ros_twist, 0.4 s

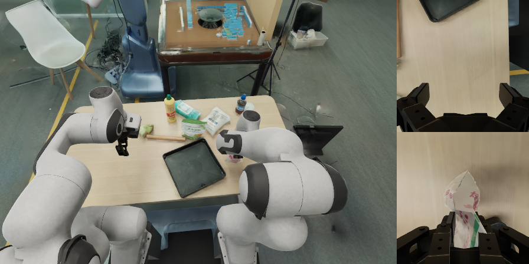R 372 -263 136, 2 3 -100, -100 -4 -2, 21. L 326 244 305, 0 0 -100, -100 3 0, 85. Camera -145 -38 1111, 56 -3 -83, -2 -100 2

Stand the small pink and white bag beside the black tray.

right_twist: {linear: {x: 0.001, y: -0.001, z: -0.019}, angular: {x: 0.00, y: 0.00, z: 0.01}}
right_gripper: {position: 0.006}
left_twist: {linear: {x: 0.000, y: 0.000, z: 0.000}, angular: {x: 0.00, y: 0.00, z: 0.00}}
left_gripper: {position: 0.085}
